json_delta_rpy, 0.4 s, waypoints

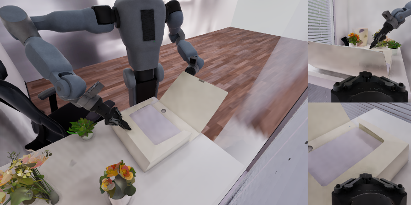R 440 -246 68, 37 59 -72, 85 -53 1, 0. L 275 111 86, 54 -83 -17, -84 -55 1, 0. Camera 903 -339 592, -71 33 -63, 42 91 0

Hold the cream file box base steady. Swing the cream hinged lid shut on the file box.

{"right": {"position": {"x": -5.7, "y": -3.9, "z": -9.7}, "rotation": {"roll": -0.8, "pitch": 0.6, "yaw": -0.3}}, "left": {"position": {"x": 13.2, "y": -70.3, "z": 29.2}, "rotation": {"roll": -0.8, "pitch": -0.7, "yaw": -0.4}}}
